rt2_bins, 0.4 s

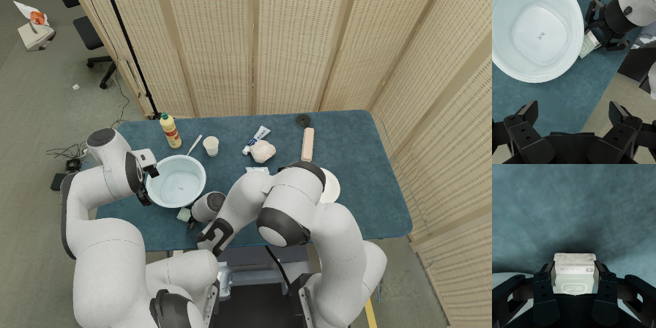R 287 285 28, 15 43 -89, -94 33 0, 43. L 281 407 286, 0 0 -100, -86 -51 0, 85. Camera -106 40 1141, 51 1 -86, 2 -100 0

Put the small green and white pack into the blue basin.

0 115 122 135 128 128 128 245 128 128 128 128 128 128 0
